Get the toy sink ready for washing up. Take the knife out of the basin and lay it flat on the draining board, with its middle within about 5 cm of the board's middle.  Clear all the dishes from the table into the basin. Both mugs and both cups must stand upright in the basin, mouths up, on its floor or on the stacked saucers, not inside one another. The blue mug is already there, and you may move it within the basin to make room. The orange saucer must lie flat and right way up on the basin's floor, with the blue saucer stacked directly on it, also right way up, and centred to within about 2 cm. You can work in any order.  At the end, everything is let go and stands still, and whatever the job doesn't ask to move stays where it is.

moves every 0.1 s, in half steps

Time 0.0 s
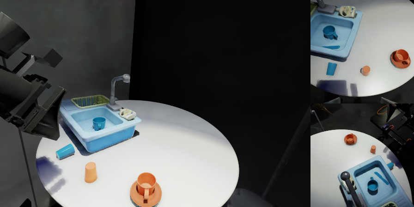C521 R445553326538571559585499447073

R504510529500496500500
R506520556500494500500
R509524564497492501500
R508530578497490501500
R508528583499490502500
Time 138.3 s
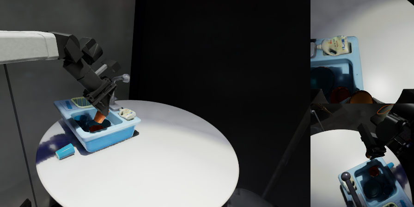C521 R463561374552576539562498421037

R516514586524516473490
R515534588524518473490
R514550585524520471490
R514550568518518475490
R512560563518518475490
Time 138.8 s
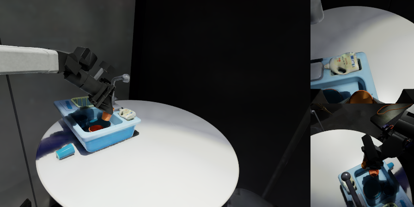C521 R465566389568559543554500416037

R513558559520518476490
R513552550517516479490
R508550544516514481490
R506548535513512484490
R502544527510512487490
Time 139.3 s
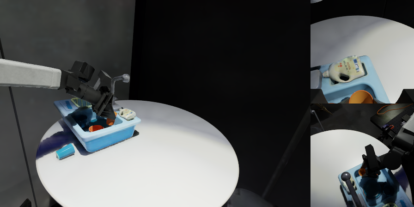C521 R467574395577548542547502412037

R501542524509510488490
R500540522506508490490
R496538516503506493490
R495538513500504494490
R494540510
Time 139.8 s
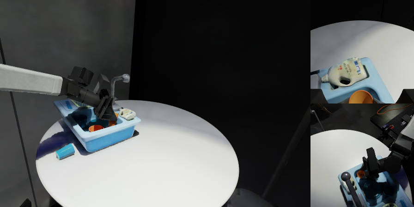C521 R468577397581542541544504410037

R492544510
R492548510
R491546507494502498490
R489542506494502500490
R490536505494500500490
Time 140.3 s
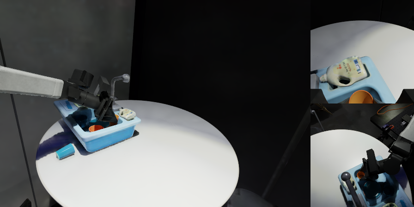C521 R468579397582541541543504410037

R489532506
R490530505
R490530505
R490528505
R492520503
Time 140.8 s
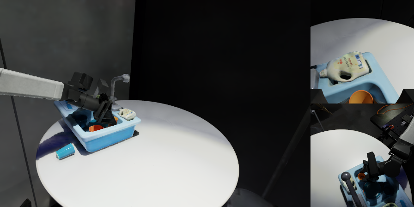C521 R467583398581542540543503410037

R497508501
R503496499
R504492500
R504492500
R504492500
R503494499
R503494499
R503494499
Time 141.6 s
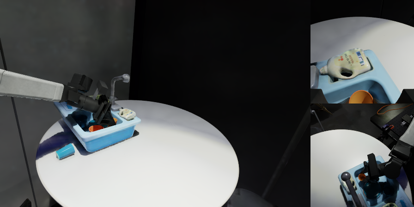C521 R467584398581542540543502410037

R503494499
R500494500
R500496500
R500496500
R500496500
R500496500
R500496500
R500496500
R500496500
R497498501
R497500503
R494504504498500499490
R496506505
R496506505
R496504505
R496506505
R496506505
R496506505497500501517
R496506505497500501517
R495512502497500501517
R494518498
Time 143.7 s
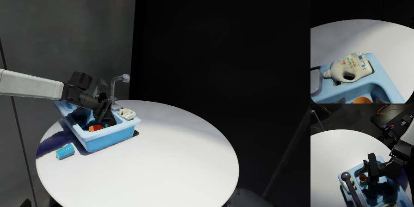C521 R467582399582541540543503410055

R498522495495500502500
R500518496
R501512496
R501494496
R501482498504500500500
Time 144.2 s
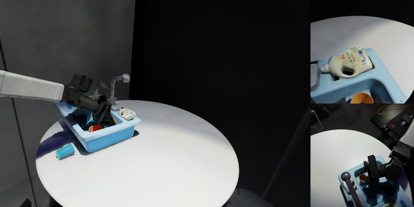C521 R466585399582543539543500410055

R500456496509500499500
R500432494514500497500
R500406489519500497500
R500376489524500494500
R497350490529500492500
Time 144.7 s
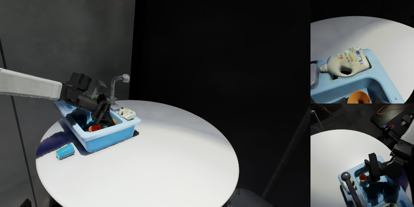C521 R466581397582542539543501410055

R494342489531498493500
R472368472522492494500
R451398459512486496500
R438422454503482497500
R429432457501478498500
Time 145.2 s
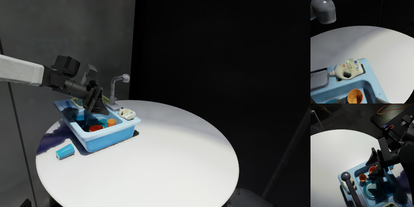C521 R459566390581539545547505412054

R428436454500476500500
R429440446500476500500
R451444461502482501500
R450456459501482503500
R445470453498480506500
